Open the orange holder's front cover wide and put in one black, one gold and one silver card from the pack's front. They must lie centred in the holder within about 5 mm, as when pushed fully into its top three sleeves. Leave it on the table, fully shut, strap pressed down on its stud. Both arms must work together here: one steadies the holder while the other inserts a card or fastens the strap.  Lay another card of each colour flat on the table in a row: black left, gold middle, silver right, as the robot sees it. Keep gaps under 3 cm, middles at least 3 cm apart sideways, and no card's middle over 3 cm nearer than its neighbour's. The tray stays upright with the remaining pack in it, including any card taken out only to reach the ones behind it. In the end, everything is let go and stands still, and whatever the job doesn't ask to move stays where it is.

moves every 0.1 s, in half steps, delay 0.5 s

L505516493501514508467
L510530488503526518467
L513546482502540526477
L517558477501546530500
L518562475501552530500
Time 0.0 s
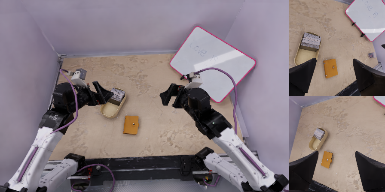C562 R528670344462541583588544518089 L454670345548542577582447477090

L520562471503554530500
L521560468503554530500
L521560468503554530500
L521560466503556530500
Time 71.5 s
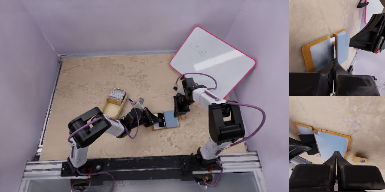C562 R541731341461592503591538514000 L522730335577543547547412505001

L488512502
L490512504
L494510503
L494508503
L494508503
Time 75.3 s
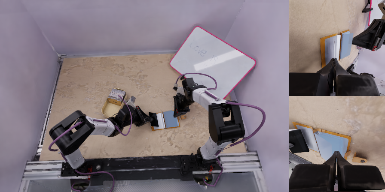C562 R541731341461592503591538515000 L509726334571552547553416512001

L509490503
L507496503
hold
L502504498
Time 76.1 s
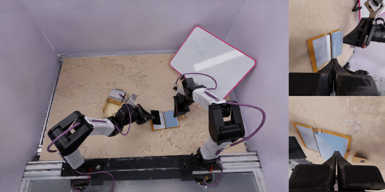C562 R541731341461592503591538515000 L512720335576544548547412506001

L498506498
L498506498
L498506498
L498506498
L498506498
L498506500
R502492502 L498506498
R504482501 L498506500
R510472496 L496506501
R515462492 L498506500
R509448493 L498506500
R503436493 L498506500
R488442498 L498506500
R474452502507500503500 L498506498
R465466499505502503500 L498506498
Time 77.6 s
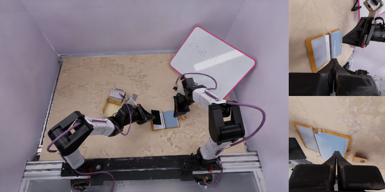C562 R541731341461592503591538515000 L512720335576544548547412506001

R461474498503504504500 L498504498
R472484500503506504500 L498504498
R485496504503506504500 L498504498
R495506507505506503500
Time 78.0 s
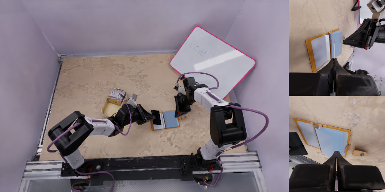C562 R542727340463593503592537514000 L512720335576544548547412506001

R498516502
R500514502 L504506497
R501512504 L512510496500498500500
R501510504 L517512495
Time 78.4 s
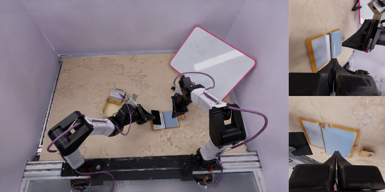C562 R538727338463593502592536514000 L512720335576544547548412506001

R503510504 L522512497500496500500
R502508502 L519500503502496498500
R509508503 L520490509503494495500
R512510502 L522484513505492493500
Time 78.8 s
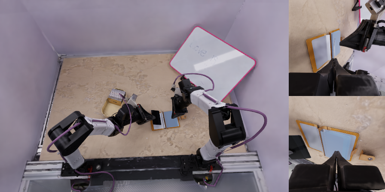C562 R538730339463593504592536514000 L512721335576545547548412506001

R513508504 L524484512505494491500
R517508503 L526484512505494491500
R521510503 L529484514505494491500
R521510503 L527480516507492491500
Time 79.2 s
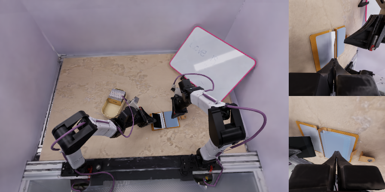C562 R538730339462593504592537514000 L514725332575548546551414507001

R521510503 L525476516506494489500
R516510501 L519476517504494489500
R516510501 L515474518504494489500
R516510501 L515474516504494489500
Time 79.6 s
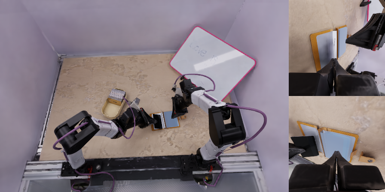C562 R538730339460592504591539513000 L515727331574549547552415507001

R516510501 L515474516504496489500
R516508501 L514478514503496491500
R516510501 L509484509501498494500
R516510501 L505494503
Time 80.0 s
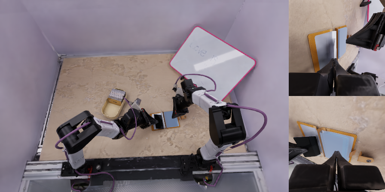C562 R539730339459591504591540512000 L516727331573549548552415507001

R516510501
R516510501 L498504498
R516510501 L497504496
R516508501 L497504496
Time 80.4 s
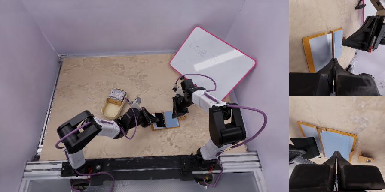C562 R539730339459591504591540512000 L518724333574545550549413506001

R516510501 L497504496
R516510501 L498504498
R516510501 L497504496
R516510501 L497504496
